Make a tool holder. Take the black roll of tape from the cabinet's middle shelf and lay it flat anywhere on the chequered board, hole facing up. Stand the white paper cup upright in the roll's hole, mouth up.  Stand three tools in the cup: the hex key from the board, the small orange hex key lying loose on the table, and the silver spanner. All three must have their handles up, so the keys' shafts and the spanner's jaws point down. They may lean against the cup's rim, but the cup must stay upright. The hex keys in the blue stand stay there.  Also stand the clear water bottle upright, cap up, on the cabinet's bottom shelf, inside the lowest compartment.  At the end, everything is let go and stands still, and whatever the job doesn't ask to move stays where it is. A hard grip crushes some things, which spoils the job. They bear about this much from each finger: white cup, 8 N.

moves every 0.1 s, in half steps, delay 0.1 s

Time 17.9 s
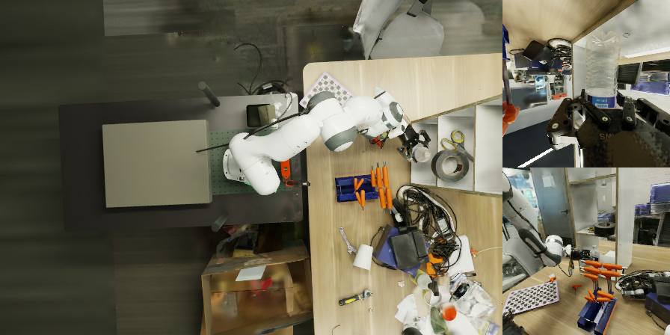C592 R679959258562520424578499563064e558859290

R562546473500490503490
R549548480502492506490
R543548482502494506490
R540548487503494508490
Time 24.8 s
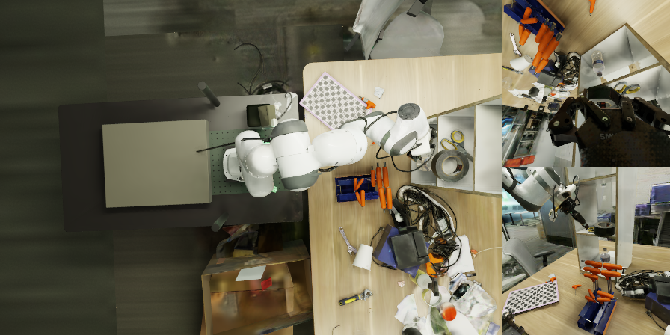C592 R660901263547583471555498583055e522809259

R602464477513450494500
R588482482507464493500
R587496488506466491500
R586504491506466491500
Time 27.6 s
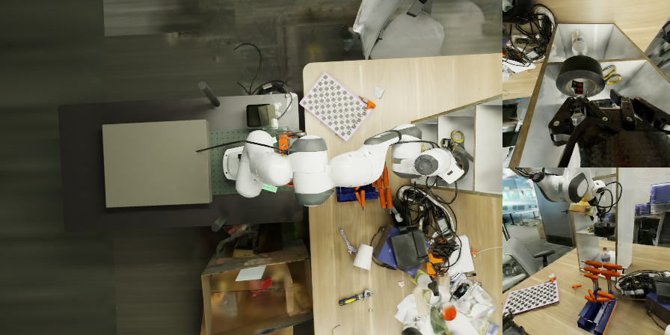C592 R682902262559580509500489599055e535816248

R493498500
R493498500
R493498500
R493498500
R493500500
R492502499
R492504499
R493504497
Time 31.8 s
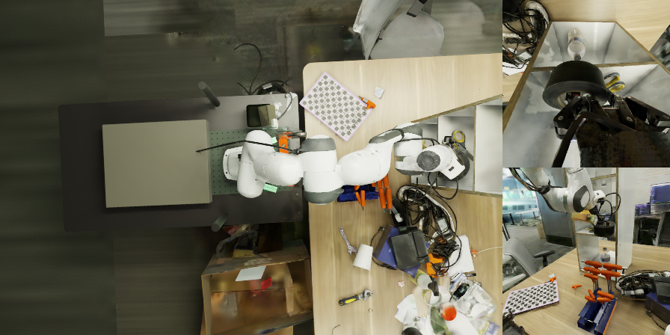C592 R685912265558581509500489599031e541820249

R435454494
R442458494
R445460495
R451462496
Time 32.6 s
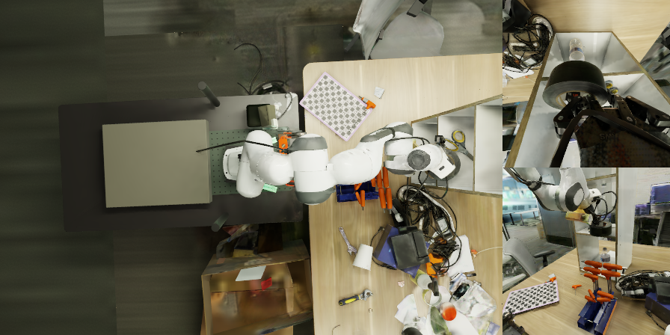C592 R676911266557581509501489599031e535816249

R467462494
R474462494
R478464493
R481464494
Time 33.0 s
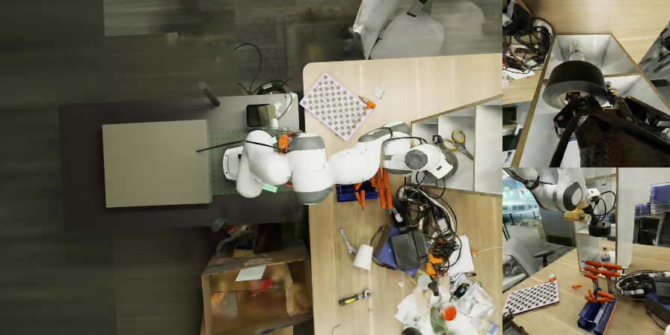C592 R675910266557581509501489599031e533815249

R481464494
R483466493
R487474495
R490484497
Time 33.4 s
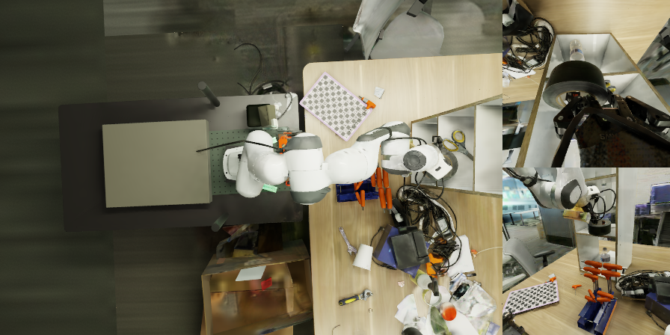C592 R673906265559580509501489599031e531813250

R496496501
R501504502
R504508502
R506506501
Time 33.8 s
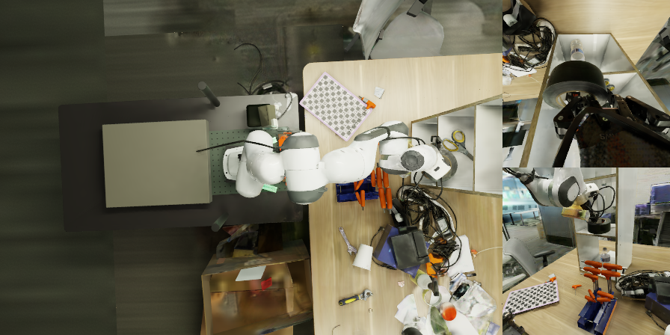C592 R672905265559580509500489599031e529812250

R507504500
R507504500
R507504500
R507504500
R507502500
R507500500
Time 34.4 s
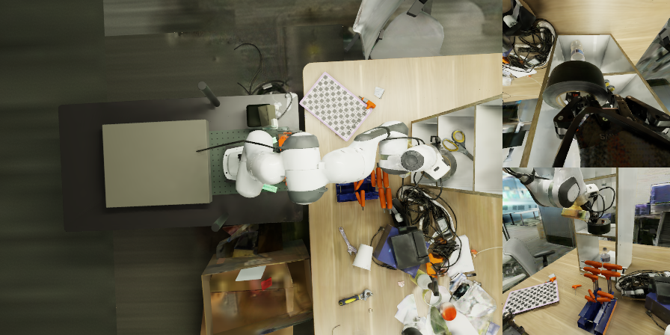C592 R672906265558581509500489599031e529812250

R508498501
R507496500
R506498501
hold
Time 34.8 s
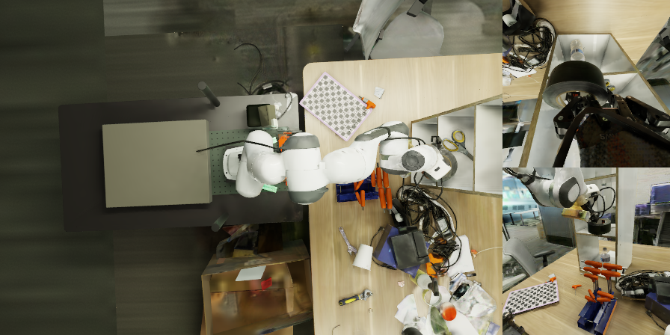C592 R673906265559580509500489599031e530812250

hold
hold
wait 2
R481500525500502503490
R464500550501504504490
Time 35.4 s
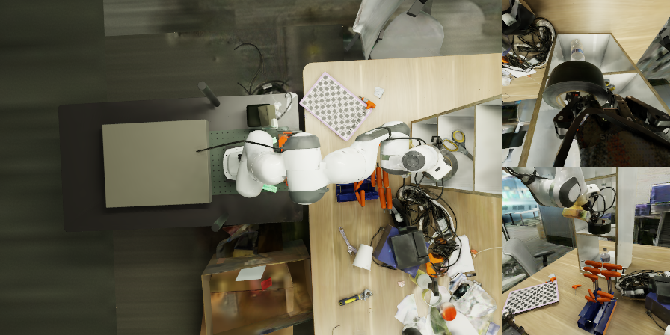C592 R673906266558581509500489599031e530812251

R462500554501504504490
R446502562499508506490
R433504562497510507490
R422508562496512508490
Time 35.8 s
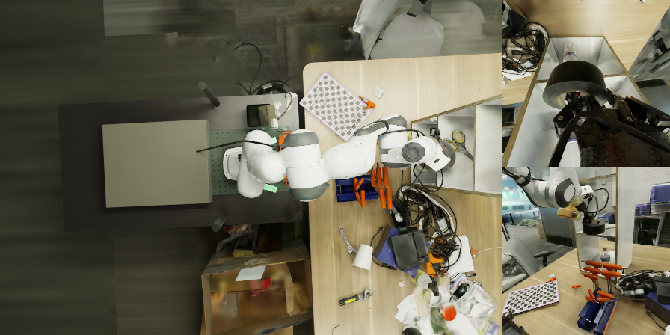C592 R669908277556582509501488599031e529812254

R432504546496512505490
R431508544497512507490
R428516543497512507490
R422522550497514507490
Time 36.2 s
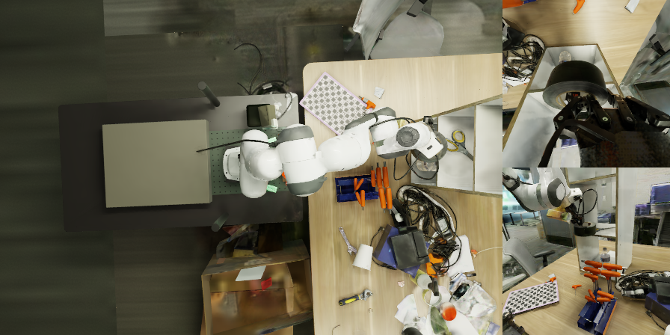C592 R662910286553584507505489599031e526810257

R434518539499512506490
R432524543499512506490
R431528541499512506490
R427536546497514507490
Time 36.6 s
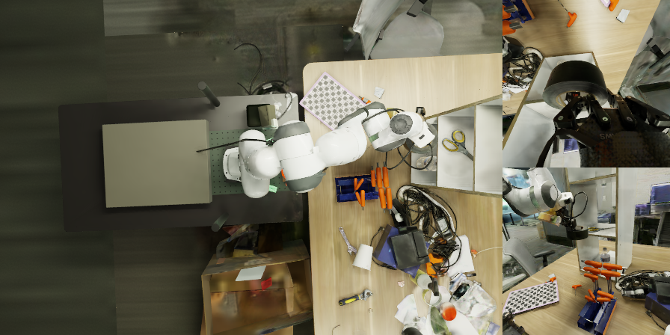C592 R656914294551586505509489599031e525810259

R437528535499512506490
R438532537499512506490
R438536537499512506490
R433546540499514506490
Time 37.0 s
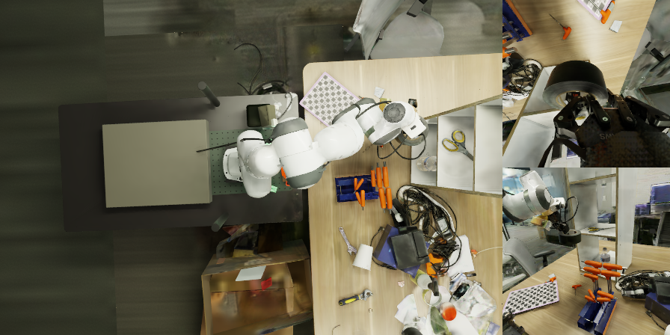C592 R649920301548588503514489598031e524810262

R443538533500512503490
R443546533500512503490
R444552535499514506490
R439562538499514506490
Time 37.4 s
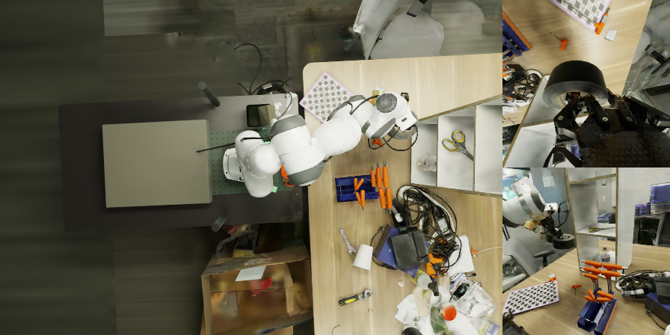C592 R642926308546589500519490598031e524810265

R449550531501512504490
R447554532500512503490
R444556532500514503490
R438564534500516503490
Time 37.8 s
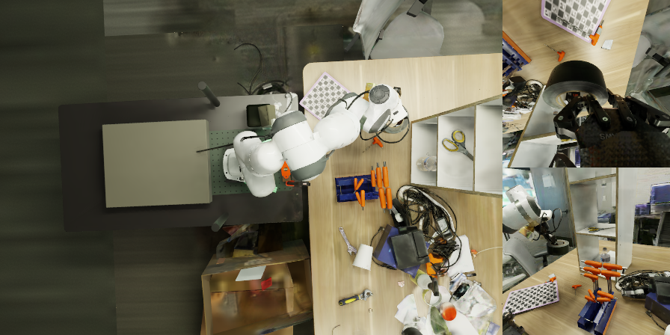C592 R636934314543590498524490597031e526812268

R445552526500512503490
R444554528500514503490
R440554525500514503490
R435562529500516503490
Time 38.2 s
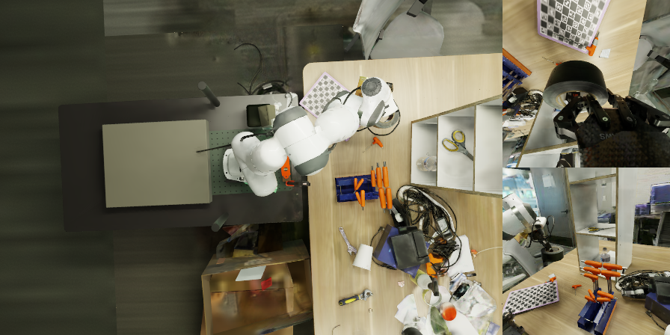C592 R628943321541591496531491595031e528814272

R443550520500514503490
R439552521498516501490
R436552520498516501490
R427558525497518500490
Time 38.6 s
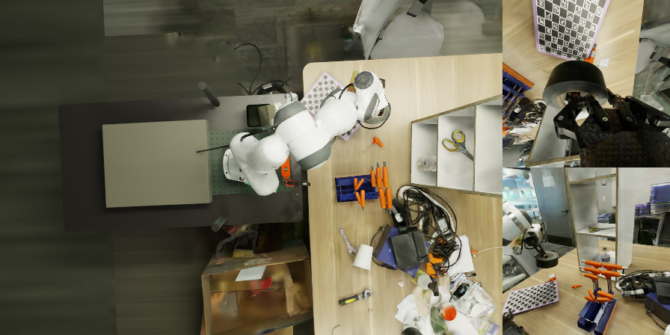C592 R621950326539592493537491592031e529816277

R437546518497514500490
R433548516497516500490
R432550514497520500490
R423554515496522498490
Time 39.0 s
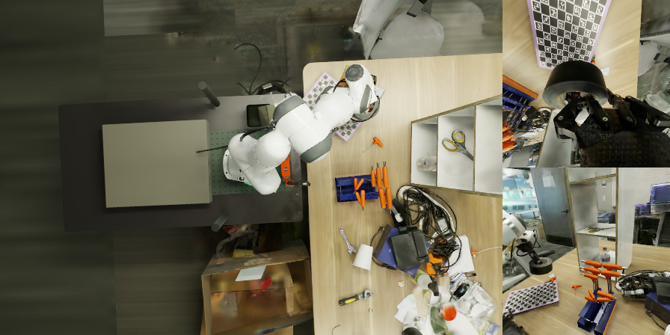C592 R614957330538592490543492590031e529818281

R435544509496518498490
R432548511496518498490
R431550507495520496490
R425556509494524495490
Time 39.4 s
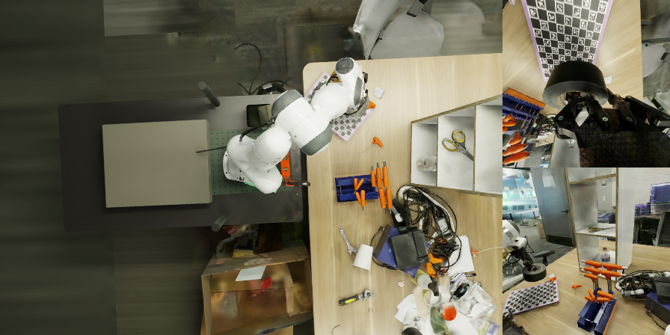C592 R605964334536592485551494586031e528820287

R439546504494518495490
R440552505494520495490
R445556505491522491490
R452556502493522490490
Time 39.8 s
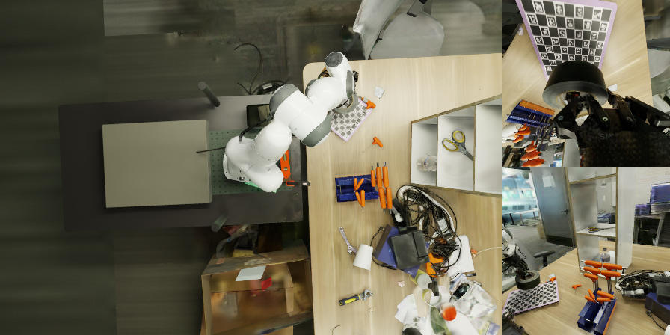C592 R595972336535591478560496580031e528823293

R458562503490522490490
R467562501490522490490
R479552498493518490490
R488548496493516490490
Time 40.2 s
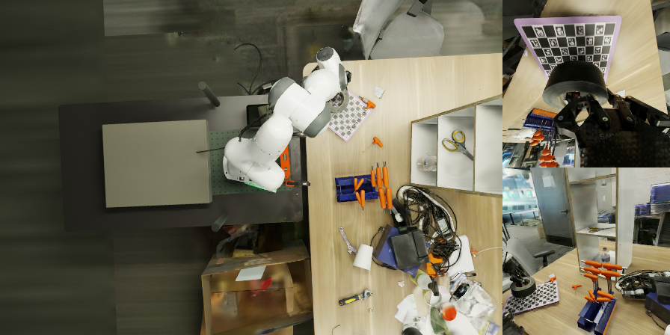C592 R589980337535589471568497574031e528828299

R494542495494512492490
R497536492494510492490
R497532492495510493490
R496526491497508495490
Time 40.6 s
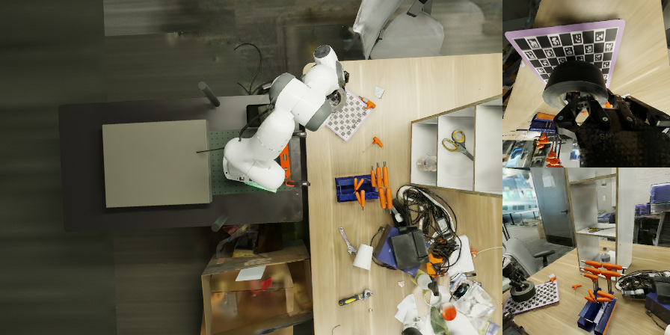C592 R589986338536588467571497570031e529833304

R496524491497506495490
R496522491
R495522489
R493520490e483514524
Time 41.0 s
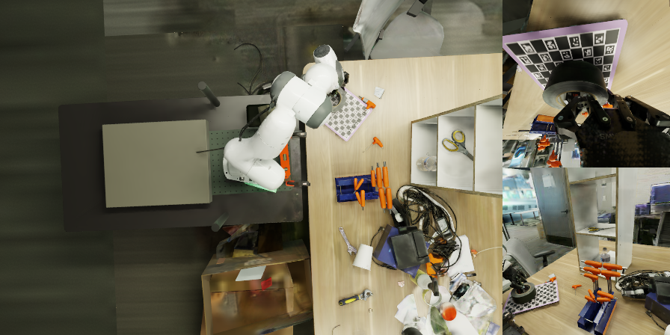C592 R589989338535587466572498569031e529835306

R493514490e482508520
R493508493
R489506495
R489504495
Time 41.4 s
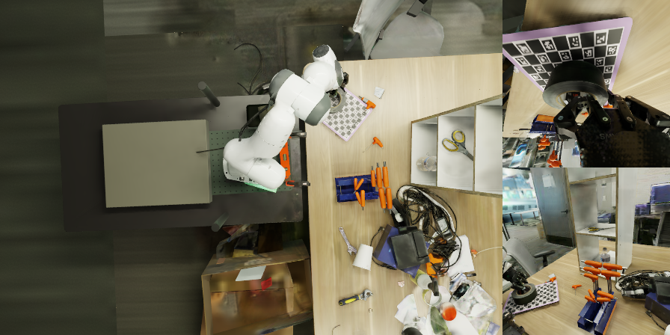C592 R589990338537586465572498570031e528837308

R490504492
R490504492
R490502492501502502523
R490500492501500502523
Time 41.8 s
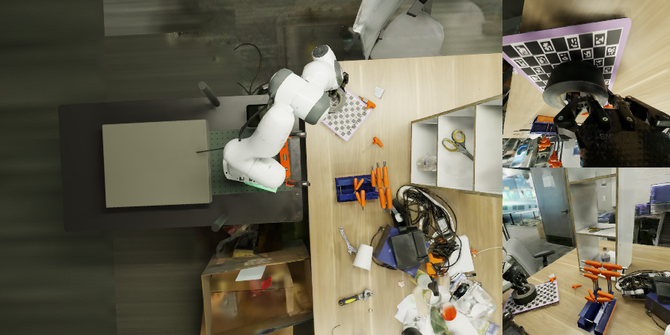C592 R589991338537586465572497569034e528837309

R490500492501500502523
R491500494501500502516
R495498496501500502507
R497496500
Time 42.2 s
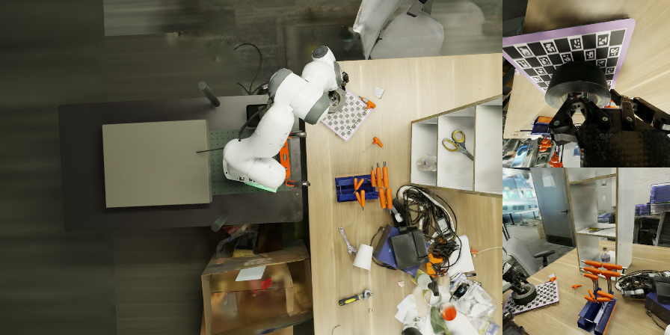C592 R588991337536586465573497569054e527837309

R500494500
R500496500
hold
hold
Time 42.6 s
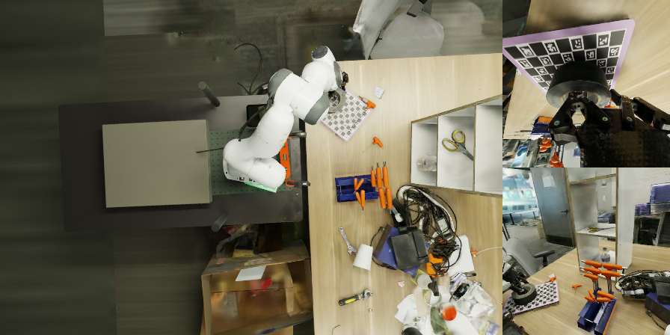C592 R588991337536587466573497569054e527836308

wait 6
R494480512
R486460522
R477438533
R471422535
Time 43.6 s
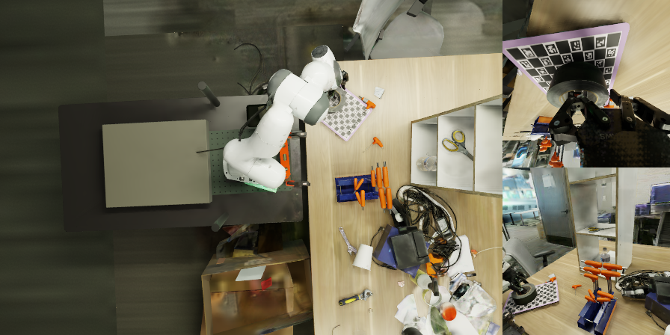C592 R587987341536587467573495569054e526833306

R465392523503508505500
R463370509511516509500
R474360467519524513500
R486356424524526517500
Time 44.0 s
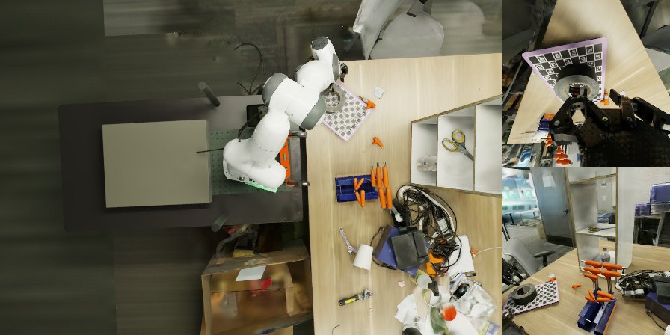C592 R584971344531591471578493562054e521823296

R499370384526524516500
R502386364528522515500
R498412372524518513467
R494432387521514509467
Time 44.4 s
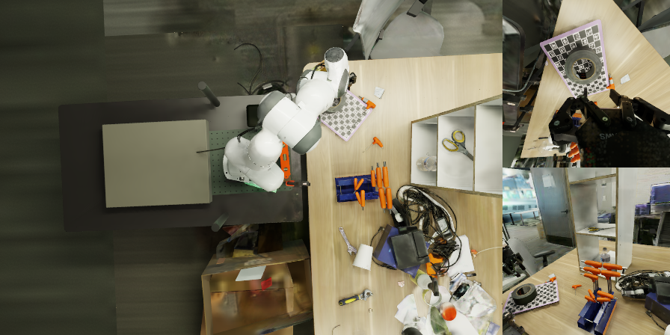C592 R587956328522595479585492551051e517812281

R493446403519512509470
R492464433515508507479
R498468435513506505488
R503468432513506505500
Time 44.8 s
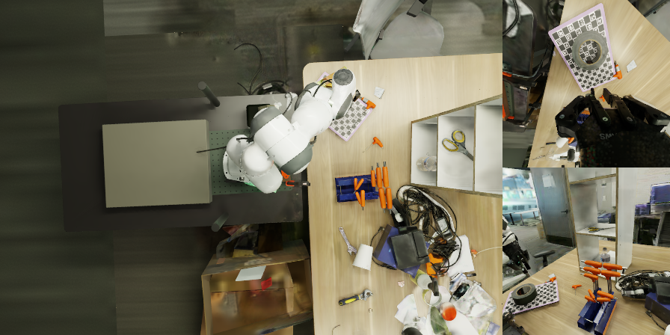C592 R587949313517597486589491545020e511806268

R508466421515508504500
R508470435512506504500
R509470430511506502500
R508470428512506504500
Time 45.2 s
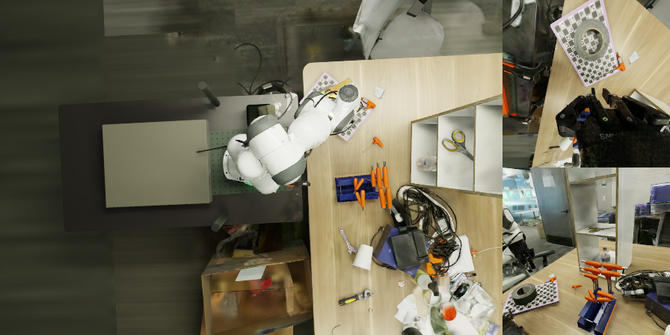C592 R589946303515598490591490540020e507804262

R511470419514508502500
R510474434511506502500
R510476431513506501500
R511476429514506502500
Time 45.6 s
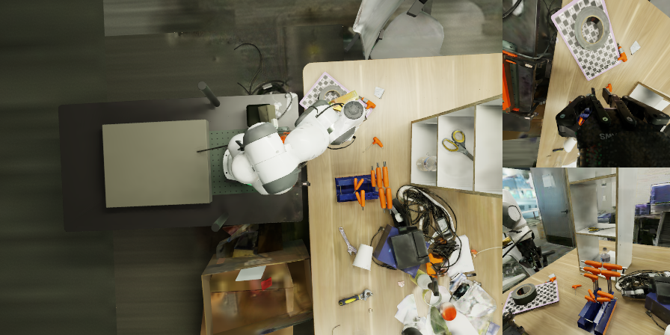C592 R591942291514599495593489535020e502803255

R514476419514506502500
R513480432511506502500
R513480432511506502500
R514482429513506501500
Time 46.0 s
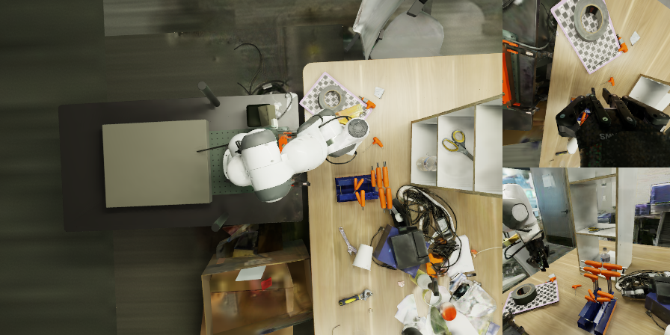C592 R593940281513599500594488531020e500802251

R516482418513506501500
R513484432510504500500
R514484429511506502500
R514486429511506502500
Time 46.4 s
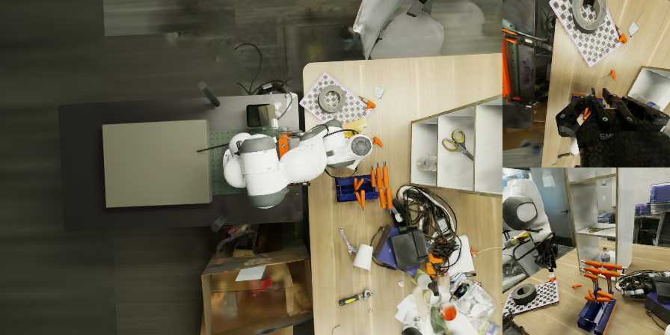C592 R595938268513599505596487526020e497802246

R516486418512508504500
R513488432510506503500
R515488428510504503500
R519486426510504503500
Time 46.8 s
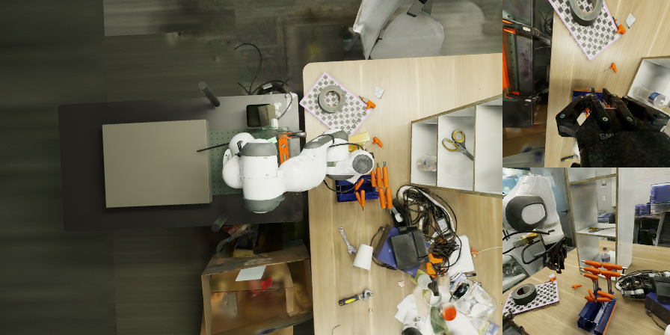C592 R596938258513599509596485522020e496802244

R523486415512506504500
R524486429510504503500
R524486427510504503500
R525490424508506504500
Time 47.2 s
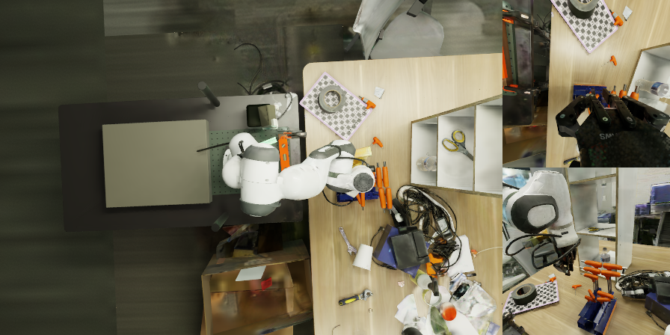C592 R598937245514598515597484517020e496803241

R528492414511506505500e535502515
R527494427506504505500e537502518
R530498420506504505500
R531502415506504505500
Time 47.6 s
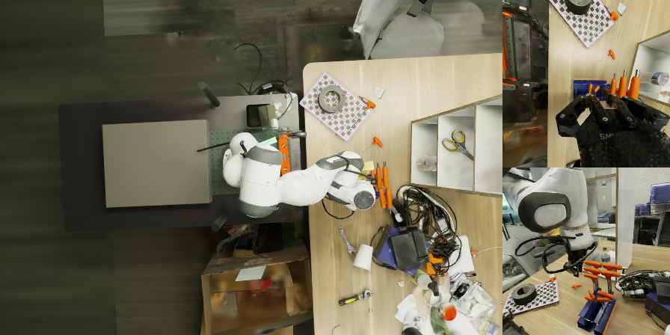C592 R599937235514597520598483512020e498803241

R533504404506506505500
R530502418503504505500
R531502415503504505500
R532504414506504505500
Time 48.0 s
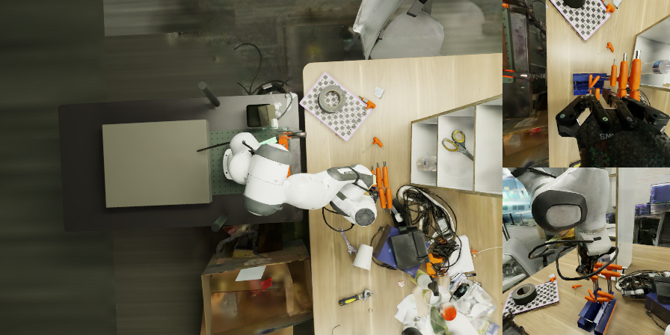C592 R601937223515596523598483507020e504804243

R534506403508504504500
R532504414503502505500
R534506410503502505500
R534508410503504505500
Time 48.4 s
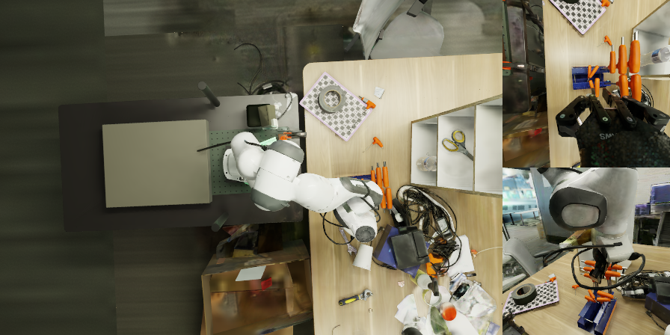C592 R602938213516595527598483503020e512805245

R536510401505504504500
R533510415503502505500
R534512413505502504500
R537514413507504503500
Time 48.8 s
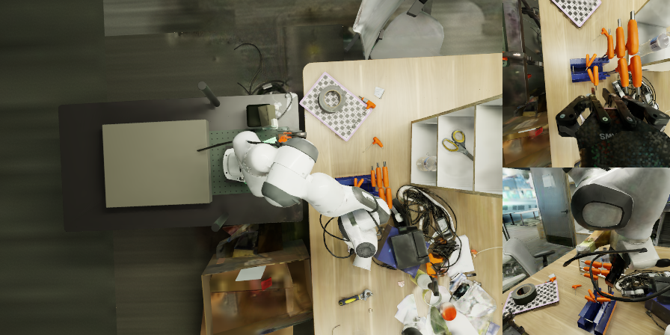C592 R604939200517594530599483498020e521808247

R539516406507504503500
R536516423505502504500
R537518420507502503500
R540522418507502503500
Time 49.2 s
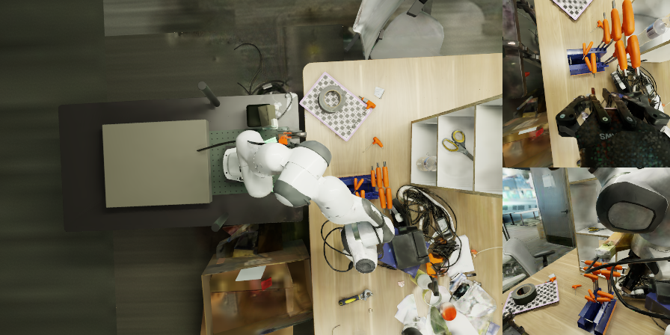C592 R605941189518593532598483493020e531813245

R542524410508504501500
R536522423507502503500e569558459
R535524421508502501500e566562451
R538526422510502500500
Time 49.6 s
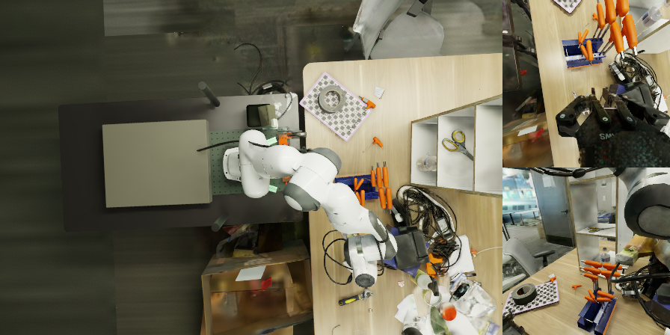C592 R607943177520592535598484488020e539820240

R541528412512504499500
R537526427510502500500
R536532426508502501500
R536534423510502500500
